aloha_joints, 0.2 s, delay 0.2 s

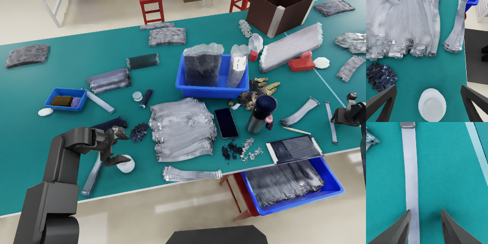R joints -68 36 10 -1 -16 19 53, 683 -601 16, 30 -11 -95, -31 -95 2, 42. L joints 54 -54 -44 57 83 -86 -69, 569 359 145, 10 -61 -79, -99 -16 0, 90. Torso joints 96. Base. Camera 261 134 795, 53 0 -85, -7 -100 -4
[0.944, -0.943, -0.775, 1.002, 1.440, -1.500, -1.210, 0.90, -1.188, 0.628, 0.166, -0.009, -0.277, 0.324, 0.924, 0.42, 0.096, 0.000, 0.000, 0.000]

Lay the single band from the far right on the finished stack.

[0.946, -0.945, -0.779, 1.002, 1.431, -1.499, -1.202, 0.90, -1.187, 0.612, 0.163, -0.005, -0.279, 0.326, 0.923, 0.41, 0.096, 0.000, 0.000, -0.004]
